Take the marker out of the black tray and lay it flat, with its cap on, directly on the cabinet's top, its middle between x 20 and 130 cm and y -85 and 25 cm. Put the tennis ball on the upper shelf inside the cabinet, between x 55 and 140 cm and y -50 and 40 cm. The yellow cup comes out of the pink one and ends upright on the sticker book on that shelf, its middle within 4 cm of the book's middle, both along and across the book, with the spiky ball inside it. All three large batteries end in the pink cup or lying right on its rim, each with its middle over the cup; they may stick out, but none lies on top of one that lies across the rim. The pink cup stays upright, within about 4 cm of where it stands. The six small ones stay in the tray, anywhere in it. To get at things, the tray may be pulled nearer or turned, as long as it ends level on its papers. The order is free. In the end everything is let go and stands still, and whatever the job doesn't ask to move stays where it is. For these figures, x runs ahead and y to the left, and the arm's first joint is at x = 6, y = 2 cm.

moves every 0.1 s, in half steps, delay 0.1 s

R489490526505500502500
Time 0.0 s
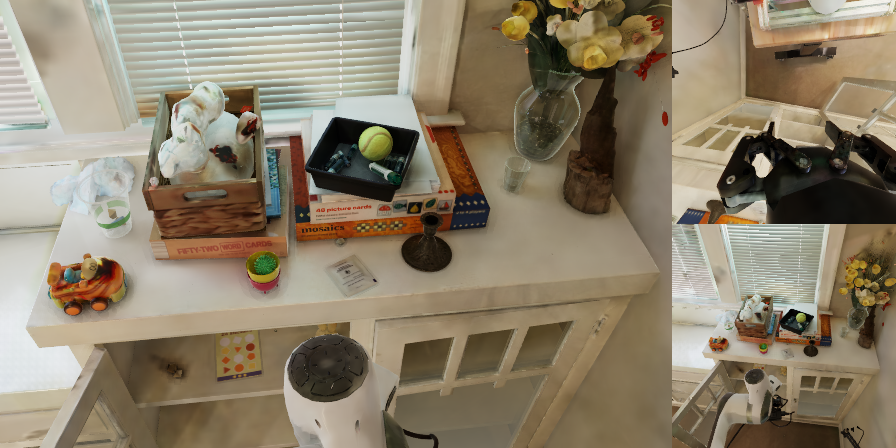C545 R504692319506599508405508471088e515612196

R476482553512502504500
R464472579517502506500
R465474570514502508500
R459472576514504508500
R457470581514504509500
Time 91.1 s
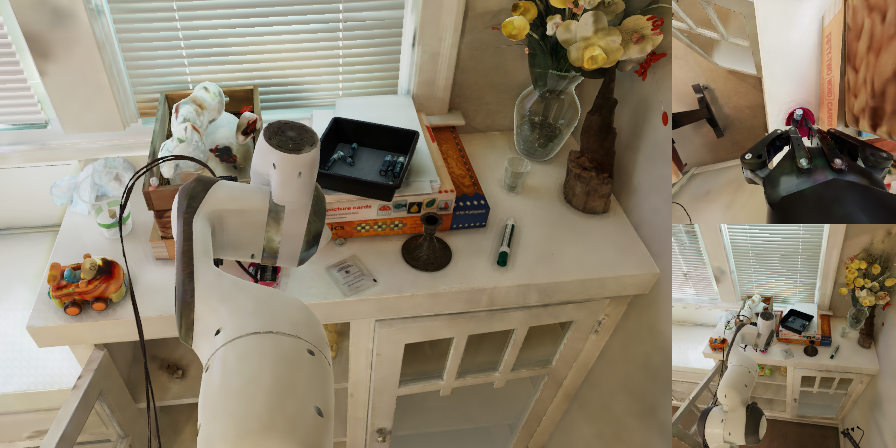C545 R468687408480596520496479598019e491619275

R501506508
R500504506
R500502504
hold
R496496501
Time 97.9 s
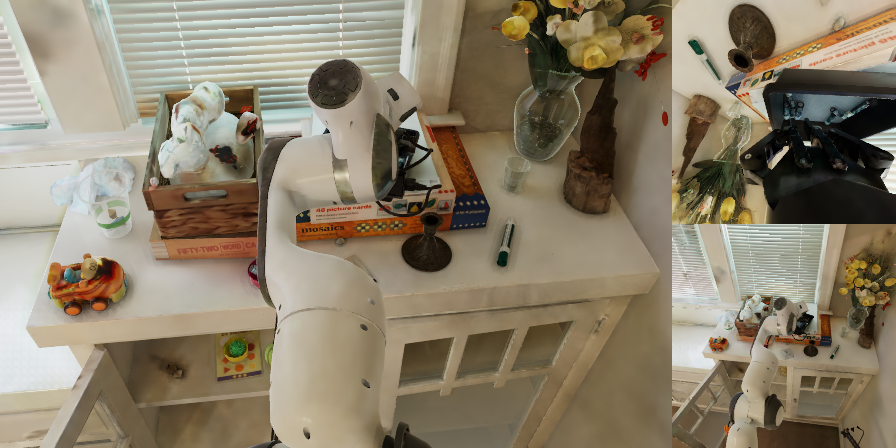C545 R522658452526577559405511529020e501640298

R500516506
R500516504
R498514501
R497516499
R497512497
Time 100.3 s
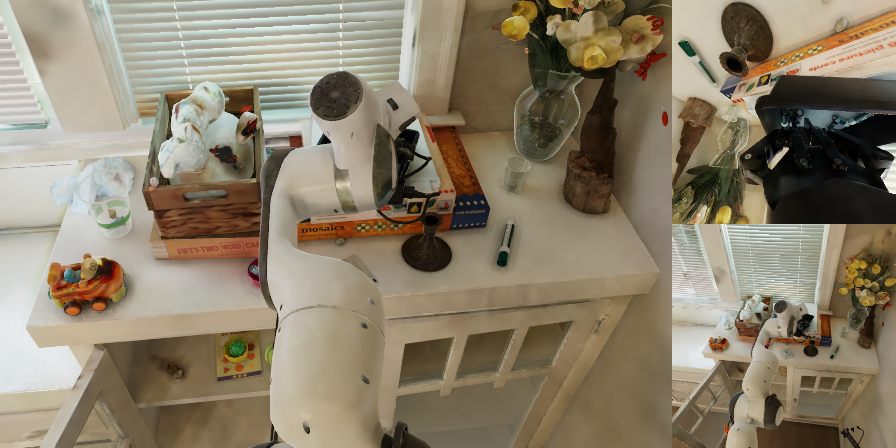C545 R522662453525577559405510528020e500640297

R481510507504500516500
R483512505503500514500
R487512505503500512500
R490508506504500511500
R493504505504500509500
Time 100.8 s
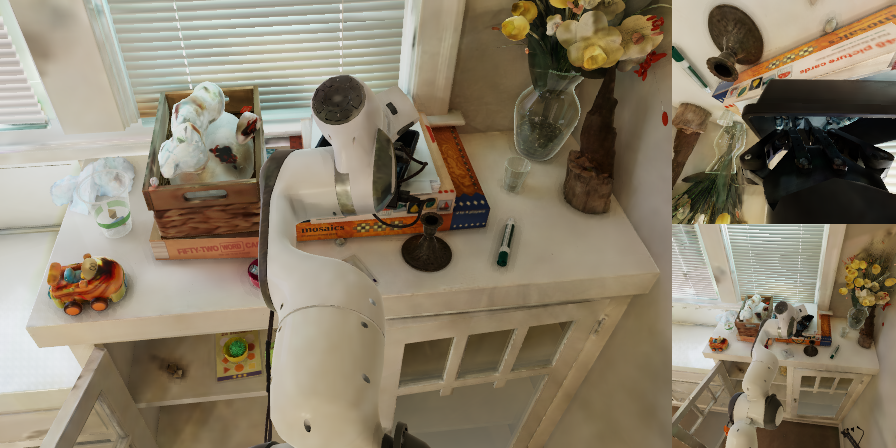C545 R520664454522577560404504529020e500639297

R495502504503500507500
R497500503503500507500
R497498503502500506500
R497498503502500506500
hold
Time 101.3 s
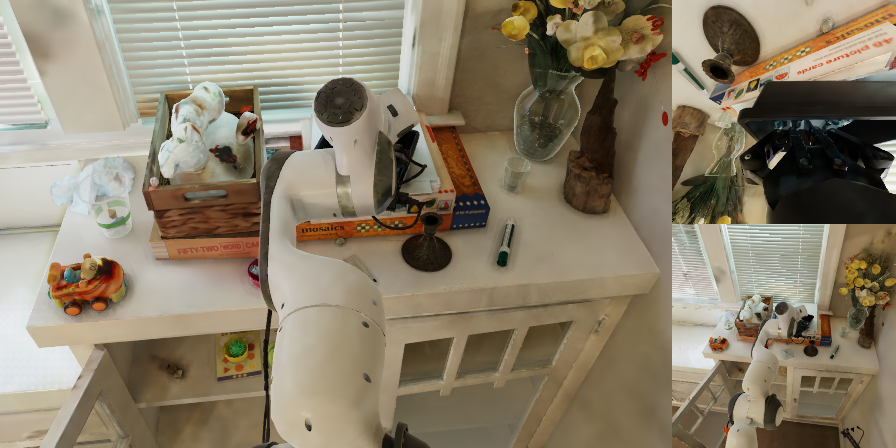C545 R519664454520577561404502529020e500639297

hold
hold
hold
hold
hold
R500500500500498500479
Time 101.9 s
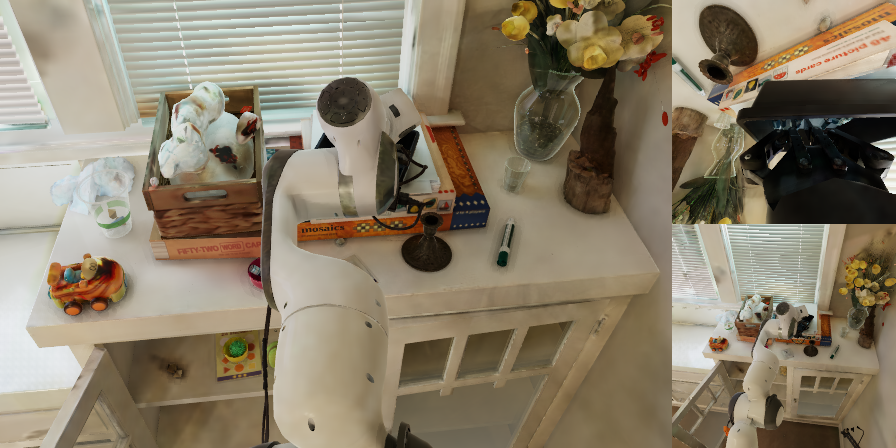C545 R519664454519577561404500529020e501639297

R500500500500498500479
R500500500500498500483
R500500500500500500486
R500500500500500500486
R500500500500500500486
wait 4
R499480496
R498460490
R494430479
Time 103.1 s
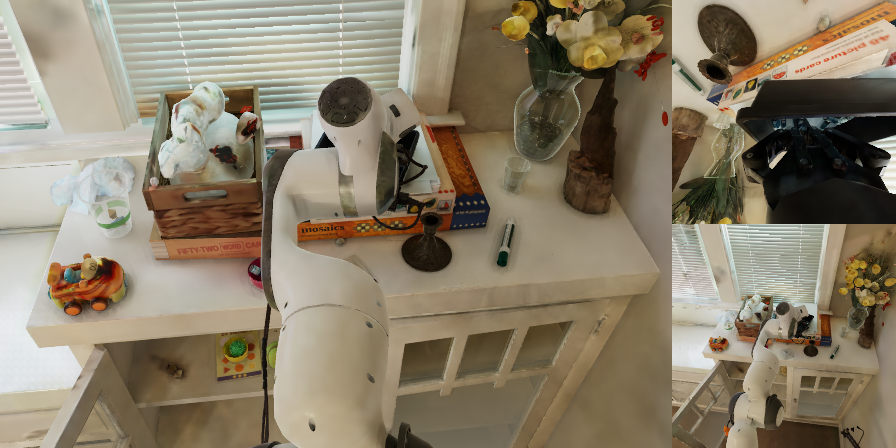C545 R519663454519577562404500529014e501638297

R489408466
R490428469
R491454478
R495484487494498496490
R498502494494498496490
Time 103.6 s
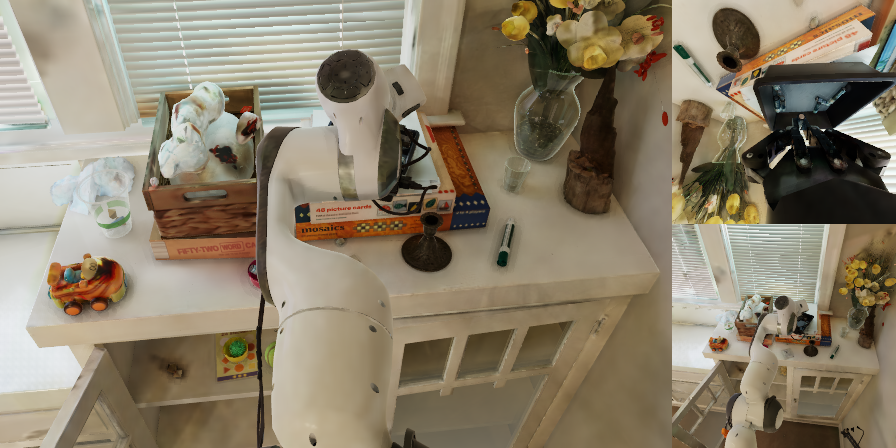C545 R518650450517576563404498529014e501635294

R497508499494498496490
R500506500496500495490
hold
hold
R501498504
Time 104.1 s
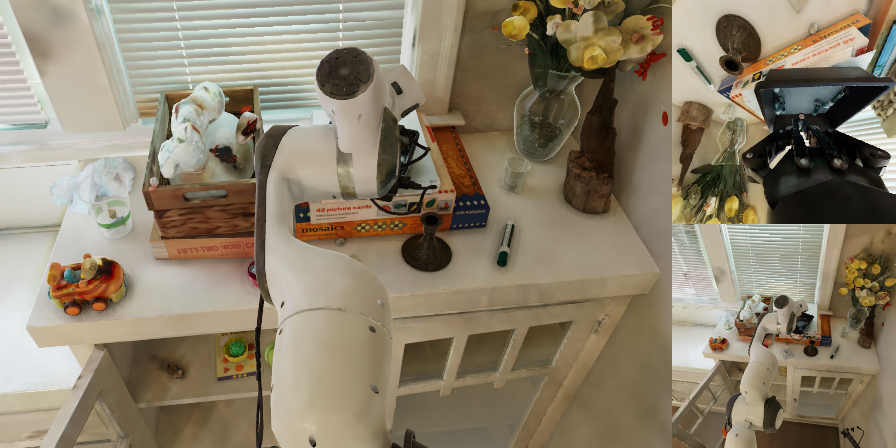C545 R517651449517577561404498529014e501635294

R504498505
R506500504
R507500502
R507500502
R506498500
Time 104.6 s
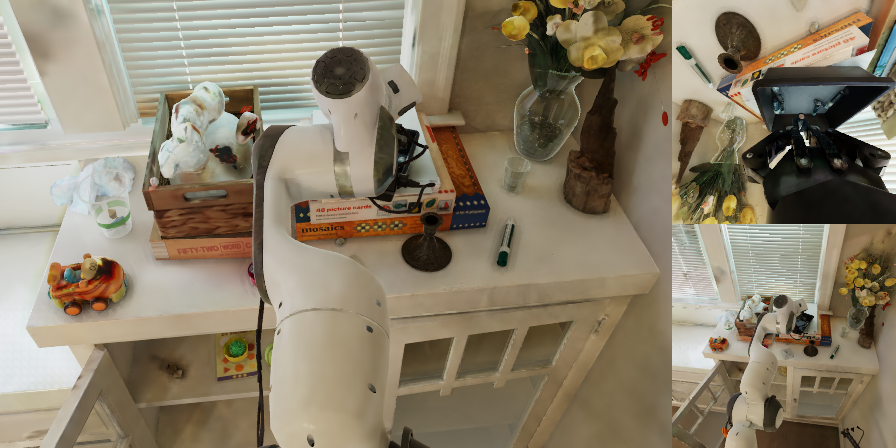C545 R517651450518577561404500528014e501636295

hold
hold
hold
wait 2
R491478465498506505490
R483456429497512510490
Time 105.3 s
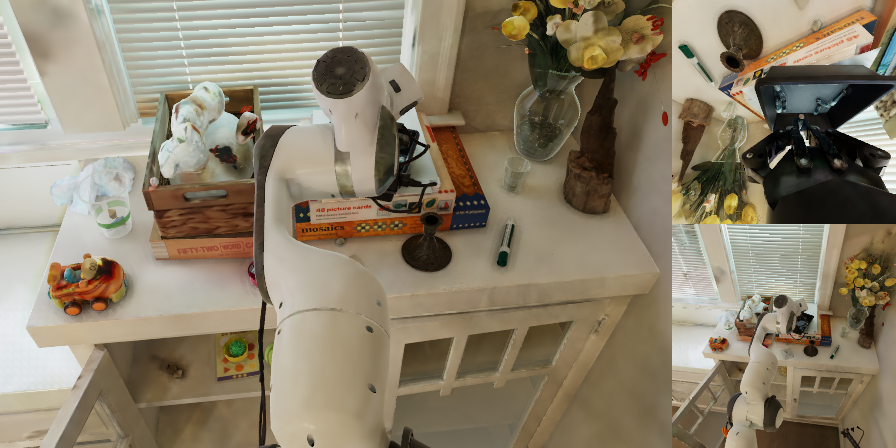C545 R518651450519577561404501529014e501635294

R469462409493522520490
R455480395490530530490
R449506393487536537490
R450524399488540539490
R449534404488542539490
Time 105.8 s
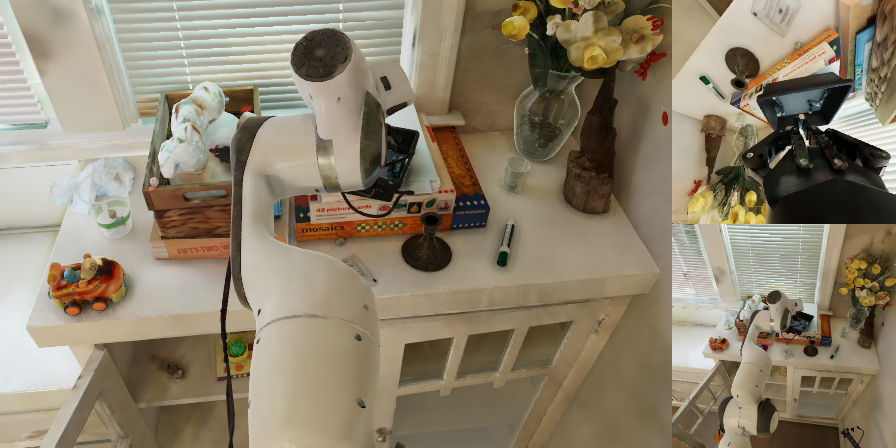C545 R512645439519580557411490544014e498627287

R450536406488542539490
R448534406488542539490
R447532409488542539490
R447532414488542539490
R444534417488542539490
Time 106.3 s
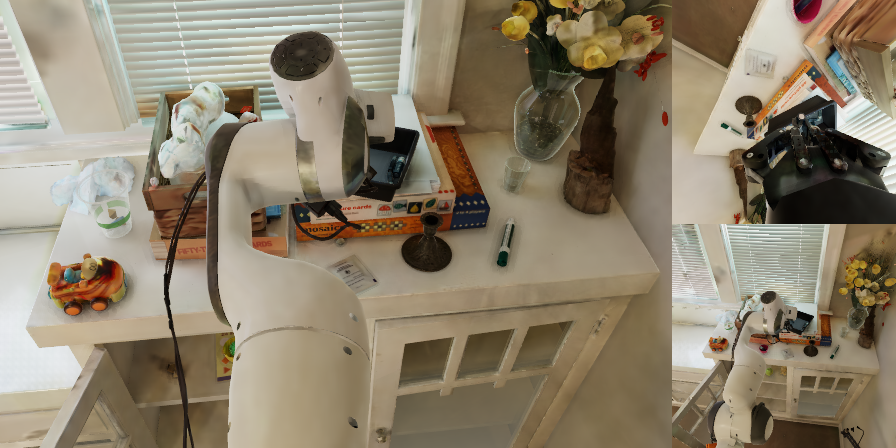C545 R503649427515587547429476567014e496621279

R440538425488542541490
R437540432489540543490
R433542438489540543490
R431544444490540545490
R427544451490542545490
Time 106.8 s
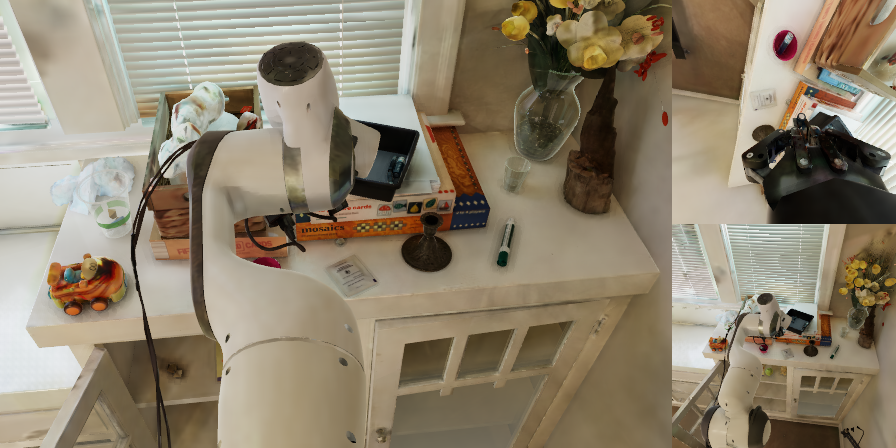C545 R495655418508592539456469584014e495617274

R424546455490542545490
R424548461490542545490
R422548466490542545490
R422548471490542545490
R422548477490542545490
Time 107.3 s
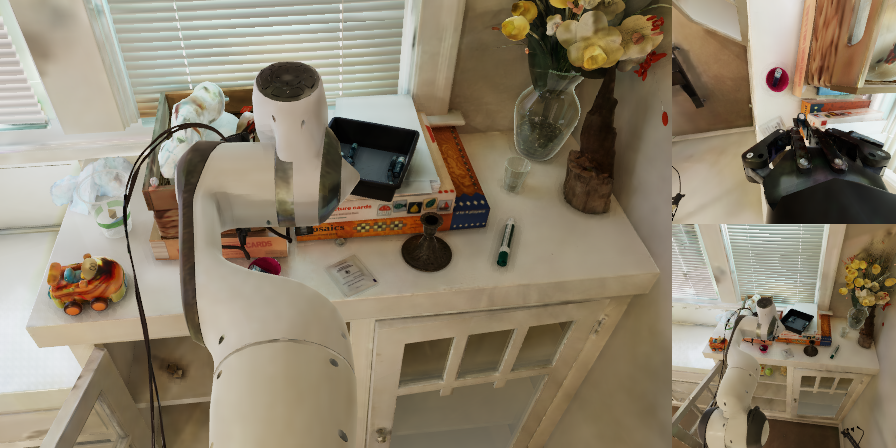C545 R484664414497594533487467594014e494617273

R440534483494530535490
R444532488496528534490
R445530492497526531490
R443530492497526531490
R452522493499520526490
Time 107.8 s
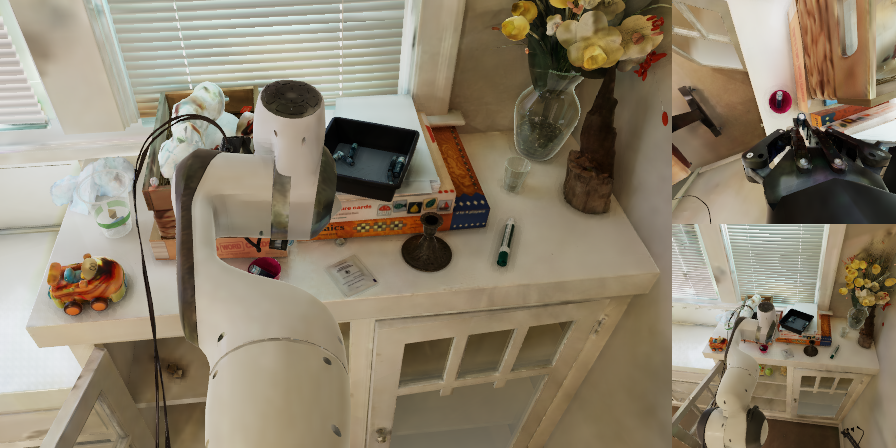C545 R476670412488595529511472595014e493617272

R454518492501518523490
R458516493500516522490
R458514493500516522490
R460514492500514522490
R460514492500514522490
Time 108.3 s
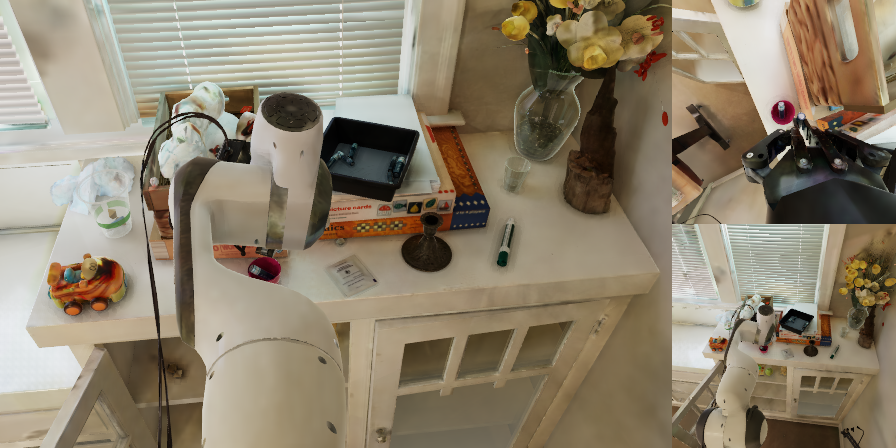C545 R472674412483594529522475594014e493617272

R460514492499514520490
R462512491499512520490
R467508493500510517490
R472504494501506514490
R476502494503504512490
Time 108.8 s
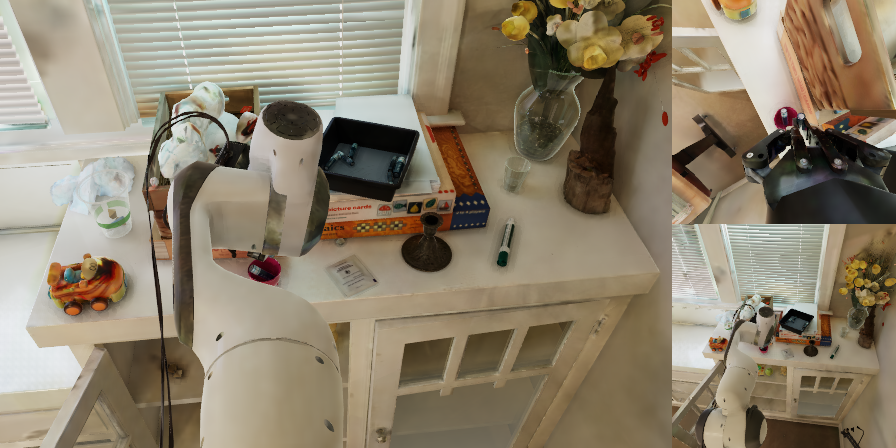C545 R469676412480594529529478593014e493617272

R476500494503504512490
R476500494503504512490
R476500494503504512490
R482500492502502510490
R489498489500502506490
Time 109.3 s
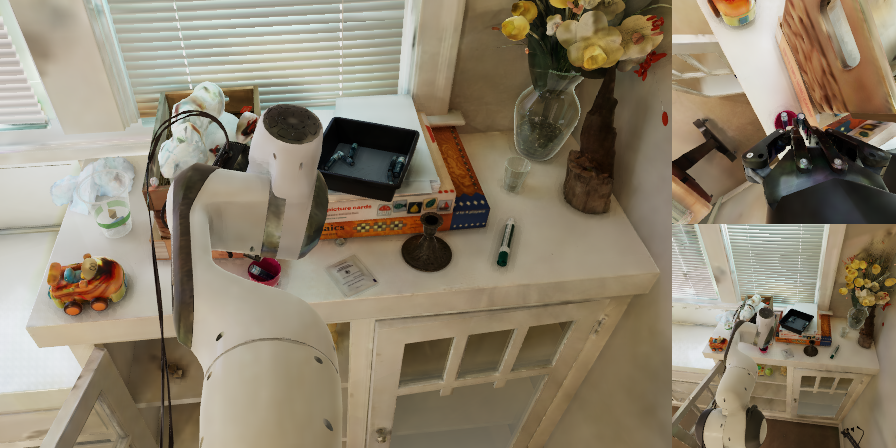C545 R467676412478593530531478592014e493616272

R496496491
R500494494
R501496497
hold
hold
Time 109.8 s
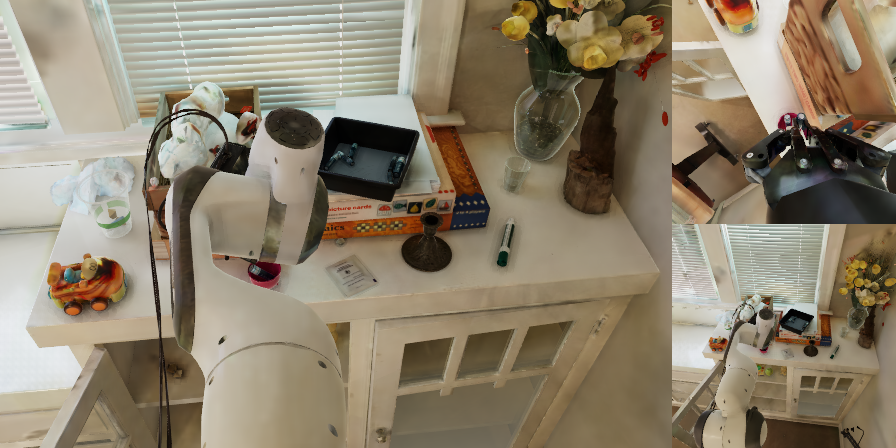C545 R466675411476592530533478592014e493615271

R501504504
R501502504
R501502504
R501502504
R501502504
R501502504
R501502504
R501516508
R502526510
R503534512
R502530510
R501528508
R502522506
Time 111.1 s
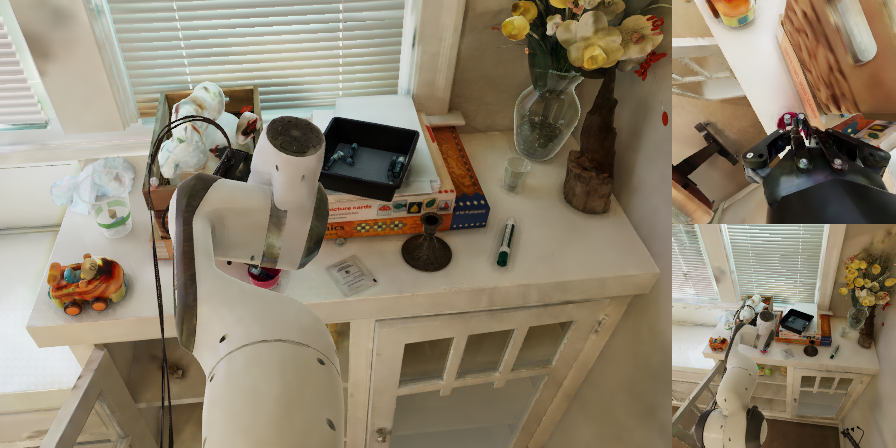C545 R467680412476592530533479592014e493616272

R501520504
R501516502
R501514502
R501516502
R501514502
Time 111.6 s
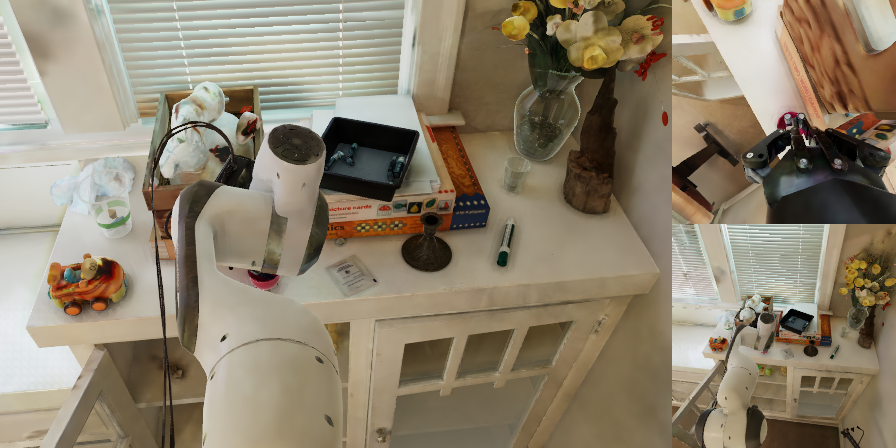C545 R467683412477592530534479591014e493616272

R501514502503494501490
R501510502503494501514
R501506502502494499506
R501504502502494499506
R498502501502494499500
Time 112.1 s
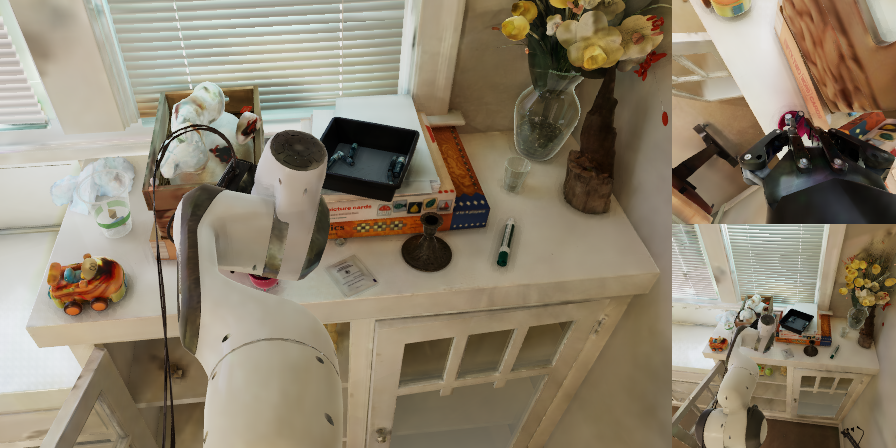C545 R468685412476592530535479591020e493617272

R498502501502494499500
hold
hold
hold
hold
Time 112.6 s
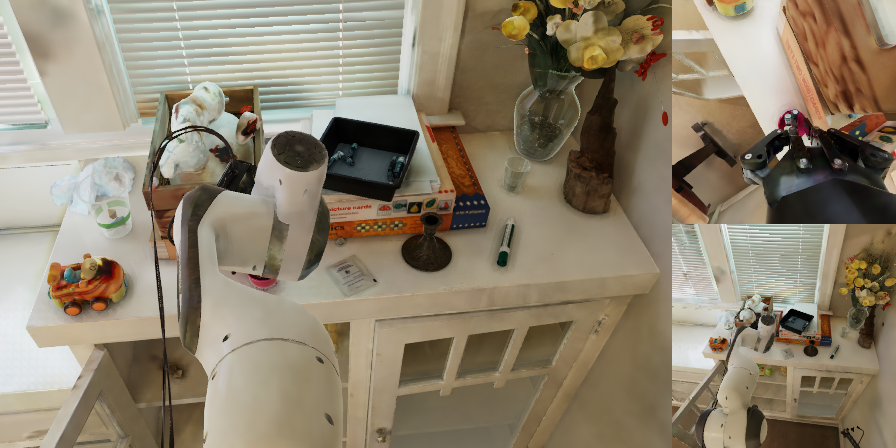C545 R467685412476592531532478592019e493617272

hold
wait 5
R502472495500494494500
R505442490499488487500
R516418485499478477500
R530404478498470467500
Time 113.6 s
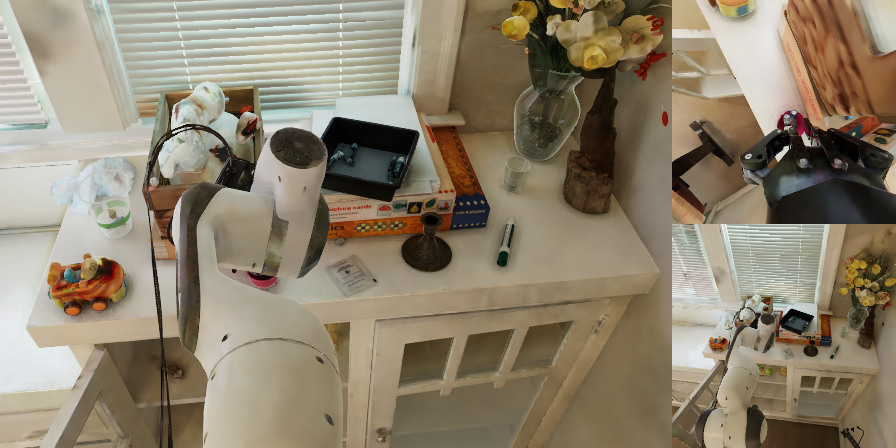C545 R467682412476592531529476593019e493616272

R545412478497466460507
R557424480496464457507
R564438483495462455505
R570446486496462452500
R571450489496462452500
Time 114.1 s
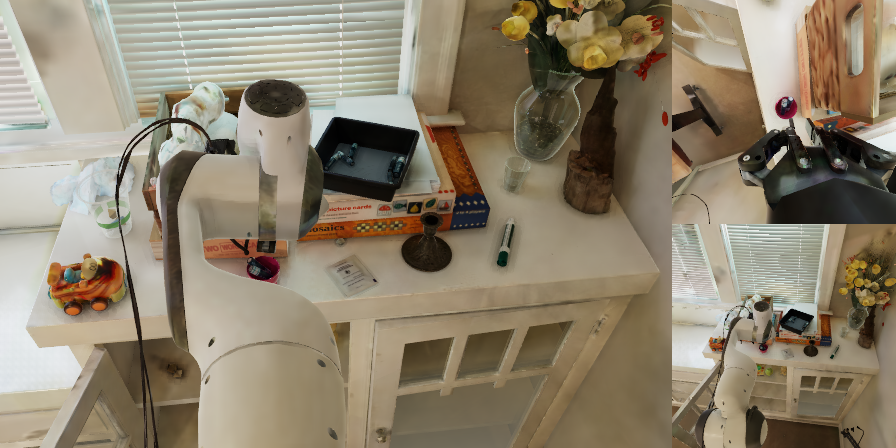C545 R473668409489596528502472596027e493616272

R572450491496464452500
R571450496496464452500
R570450498498464451500
R571452505498464451500
R571452506498464451500
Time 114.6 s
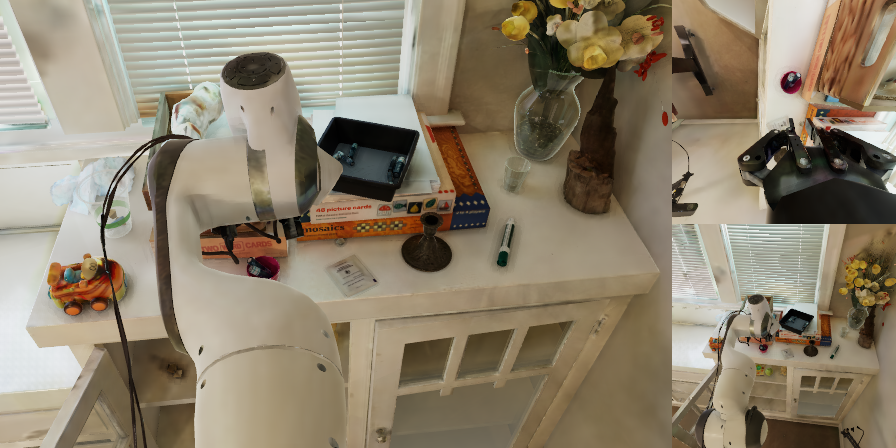C545 R483660408506596528471475592027e493616272

R571454511495464450500
R570454515495464450500
R570456524497466449500
R570456531497466449500
R569458539498466451500
